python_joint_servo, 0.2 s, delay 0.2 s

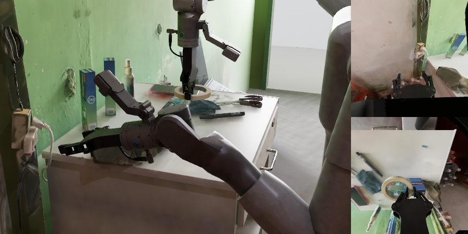R joints 123 29 -129 -86 11 -47 64, 439 -157 139, 0 0 -100, -4 100 0, 15. L joints -11 10 0 -116 -11 54 -5, 570 226 146, 94 -13 -30, -14 -99 0, 72. Camera 76 1012 572, 30 -88 -38, -94 -33 0
right.servo_j([2.154, 0.514, -2.249, -1.504, 0.199, -0.817, 1.110])
right.gripper.move(0.015)
left.servo_j([-0.188, 0.171, -0.008, -2.018, -0.193, 0.936, -0.079])
left.gripper.move(0.072)

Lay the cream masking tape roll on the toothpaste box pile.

right.servo_j([2.114, 0.451, -2.217, -1.379, 0.180, -0.930, 1.094])
right.gripper.move(0.000)
